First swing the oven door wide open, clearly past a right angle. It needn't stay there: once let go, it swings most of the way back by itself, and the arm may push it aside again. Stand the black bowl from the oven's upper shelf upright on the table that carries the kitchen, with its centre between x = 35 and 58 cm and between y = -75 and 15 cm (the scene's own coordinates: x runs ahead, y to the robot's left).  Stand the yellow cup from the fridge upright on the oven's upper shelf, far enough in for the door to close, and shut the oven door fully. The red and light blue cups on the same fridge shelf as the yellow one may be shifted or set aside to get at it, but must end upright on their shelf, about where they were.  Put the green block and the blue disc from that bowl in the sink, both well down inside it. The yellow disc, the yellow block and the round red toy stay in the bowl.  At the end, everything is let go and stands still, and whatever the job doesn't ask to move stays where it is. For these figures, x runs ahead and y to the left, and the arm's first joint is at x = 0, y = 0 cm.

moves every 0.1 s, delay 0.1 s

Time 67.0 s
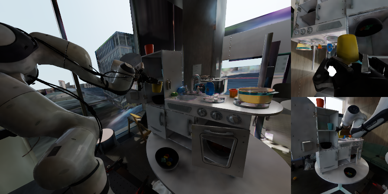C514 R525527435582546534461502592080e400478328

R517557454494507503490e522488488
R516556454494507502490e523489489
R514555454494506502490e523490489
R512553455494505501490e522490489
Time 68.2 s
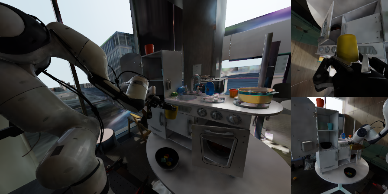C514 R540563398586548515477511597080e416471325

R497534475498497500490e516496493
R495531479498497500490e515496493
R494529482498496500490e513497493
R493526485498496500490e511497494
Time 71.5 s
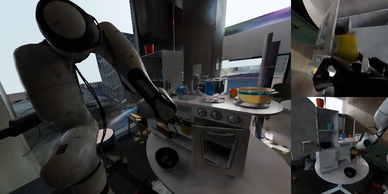C514 R560584392585547524465514593079e449469330

R498505466498512497490
R498506458497514495490
R498506453497516494490
R499507452497517493490
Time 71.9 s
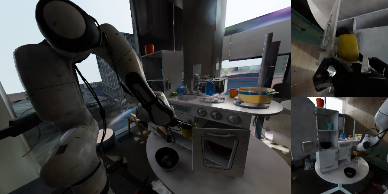C514 R561587383589544515477515596079e449469330

R499508454497518493490
R502511453498519493490
R505515453499520494490
R512520455500519496490
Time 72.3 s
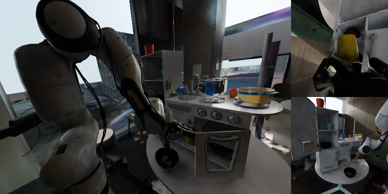C514 R562589370593536499495517598079e451470330

R518524457502518498490
R516521467503515499490
R527516482503509500490
R537511496503505501490
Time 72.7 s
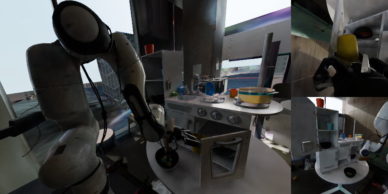C514 R566594360594532487508515598079e458471332

R539507503503502501490
R544506509503499502490
R546508513503497502490
R541508513502496503490
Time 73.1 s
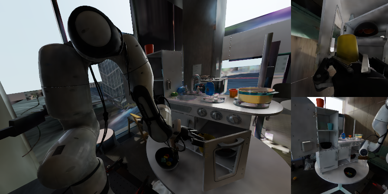C514 R577594362595530488508513599079e465474333

R542509517503495503490
R542510520503494504490
R537510519503495504490
R538510522504494503490
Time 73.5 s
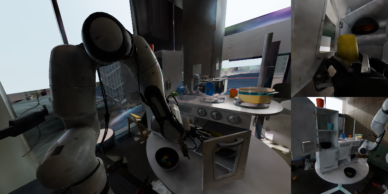C514 R588594368595530495502511599079e472477334

R539510525505494503490
R534510522505494503490
R535511524505494503490
R533511524505494503490
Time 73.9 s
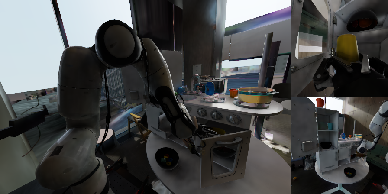C514 R597594375596529502496507600079e479480335

R532510524505494503490
R524510517504496504490
R522510513503497504490e523514490
R519510510503498504490e522514487
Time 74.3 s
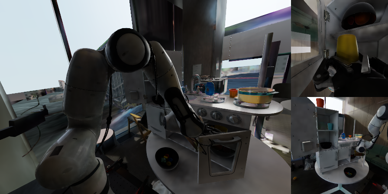C514 R604595381595529508490503599079e484484335

R519510509503498503490
R518509507502498503490
R515509508501498503490
R513508508501498503490
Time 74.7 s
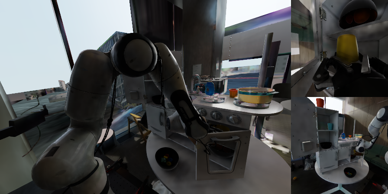C514 R609596382595529510489501599079e489487333

R512507508501499503490e516511484
R512506507502499503490e516511482
R512506505501499503490
R511505502
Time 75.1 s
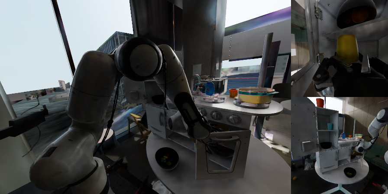C514 R611597385595529512488498599079e491489331

R508504502
R505503503
R503502502
R503502501
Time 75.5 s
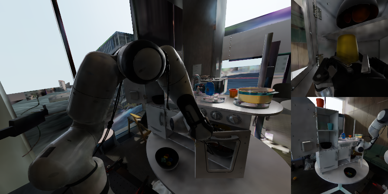C514 R612598385595529512488498599079e493490330

R502502500
R502502499
R501502499
hold
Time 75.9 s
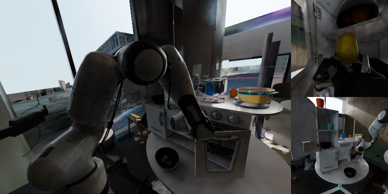C514 R613598385594530513487499599079e494491329

hold
R499502500
R499502500
R499502500
R499502500
R499501500
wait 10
R489500498499500500514
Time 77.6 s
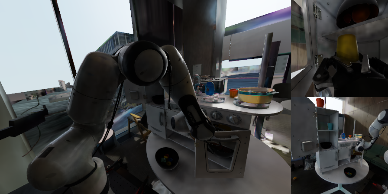C514 R613598385594531512487498599079e494491329

R480499495499501500508
R468498491498502500508
R458495488497503500500
R455485484497503497500e468473495
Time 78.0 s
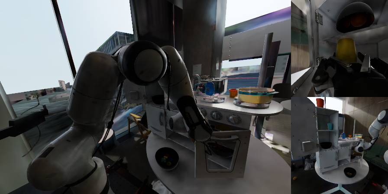C514 R607603385593535511488499599087e492489329

R453477482496504496500e462470495
R450474478496504495500
R449474474495504495500
R455475475495504495500
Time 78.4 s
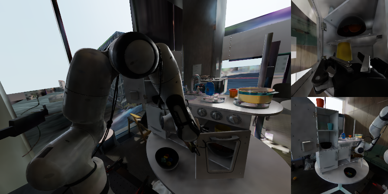C514 R595602383593536508491501600087e486484329

R454475475495504495500
R453474476495504494500
R451474477495504494500
R449474479495504494500
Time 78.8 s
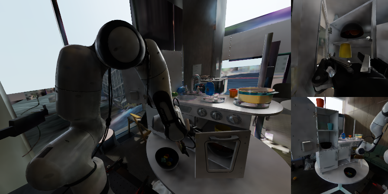C514 R582601379593537503495505600087e477479330

R448473482494503493500
R449473484493503493500
R449472487492502492500
R449472489491502492500
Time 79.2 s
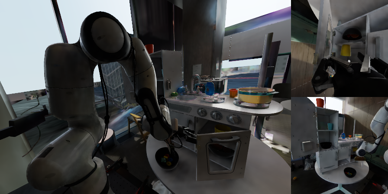C514 R567600377593537498498510599087e466474332

R450472490491501492500
R452471485488501491500
R457470481487501490500
R464471479487501490500
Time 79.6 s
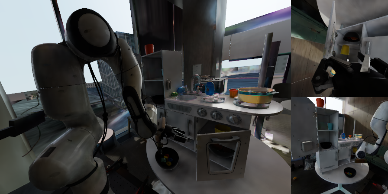C514 R552598376593536493499520598087e455471335

R474472481490501491500
R488474479490500491500
R498475478490500492500
R503477477491500492500
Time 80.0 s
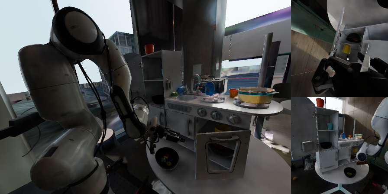C514 R545595372594532490500529596087e446470335

R505479479492500493500
R506481480493500494500
R506481481493500494500
R507481481494500494500
